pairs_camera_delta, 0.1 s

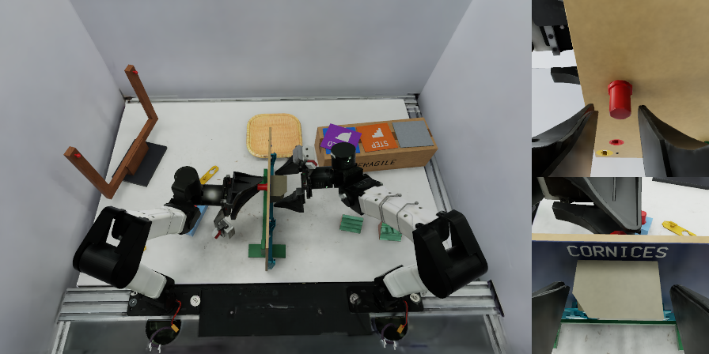R 35 28 880, -98 7 17, 3 -86 51, 89. L -22 23 878, 100 4 -1, -1 54 84, 38. Camera 959, -2 -51 -86

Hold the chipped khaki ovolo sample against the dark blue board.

R: position x=+0 y=-1 z=+3 rotation rx=+0.1 ry=+0.4 rz=+0.5 | L: position x=+8 y=+4 z=+3 rotation rx=+1.0 ry=-0.2 rz=-0.6 grip=-1
